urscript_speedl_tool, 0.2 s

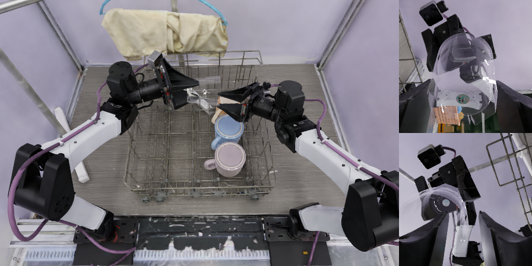R 62 567 437, -83 16 54, -5 93 -36, 37. L -25 527 443, 94 0 33, 3 -100 -9, 68. Camera 856, -1 87 50, 100 1 0

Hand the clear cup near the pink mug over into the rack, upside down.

speedl(in_tool([0.004, -0.010, -0.167, 0.03, 0.08, -0.06]), a=5) # right
rq_move(141) # right
speedl(in_tool([-0.013, -0.034, -0.054, 0.40, 0.07, 0.56]), a=5) # left
rq_move(176) # left
